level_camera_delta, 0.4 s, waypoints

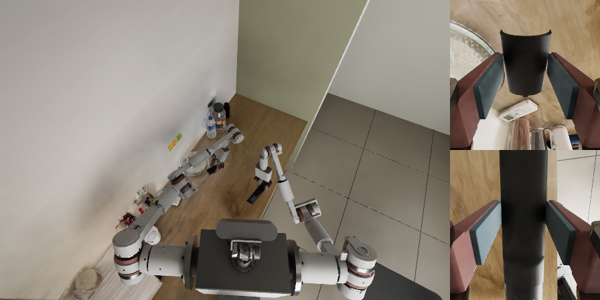R 205 1277 586, 9 99 -10, 79 -13 -59, 40. L -72 1230 682, -29 94 -18, 52 0 -86, 40. Camera 1366, -1 84 55, 100 1 0

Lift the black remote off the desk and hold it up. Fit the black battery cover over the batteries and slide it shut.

R502500500500501500460 L503500499500503499460
